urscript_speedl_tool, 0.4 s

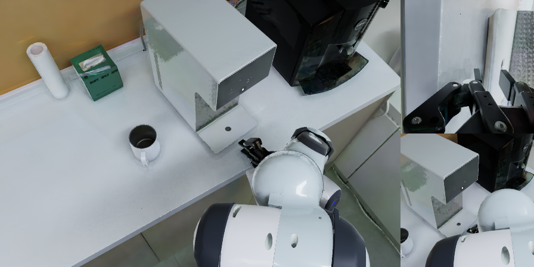R 134 987 481, -53 52 67, -31 -85 42, 26. Camera 1019, 0 88 47, 100 0 0

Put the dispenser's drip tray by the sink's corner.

speedl(in_tool([-0.001, 0.026, 0.042, 0.00, -0.02, 0.02]), a=5)
rq_move(175)
